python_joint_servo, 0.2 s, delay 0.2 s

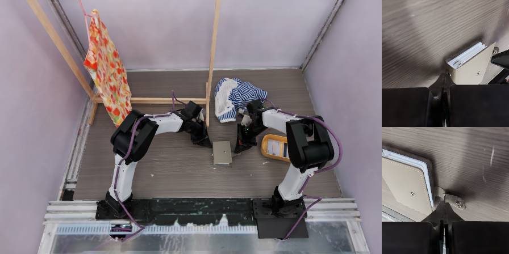R joints 12 102 56 -39 -25 14, 249 -165 27, -2 43 -90, 0 -90 -43, 0. L joints -38 121 73 -14 29 -46, 282 -49 18, 2 -63 -78, 0 -78 63, 0. Camera -169 20 968, 50 1 -87, -1 -100 -2
right.servo_j([0.217, 1.788, 0.976, -0.674, -0.439, 0.238])
right.gripper.move(0.000)
left.servo_j([-0.665, 2.105, 1.272, -0.249, 0.504, -0.799])
left.gripper.move(0.000)

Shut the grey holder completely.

right.servo_j([0.222, 1.778, 0.990, -0.673, -0.463, 0.236])
left.servo_j([-0.663, 2.104, 1.281, -0.253, 0.522, -0.805])
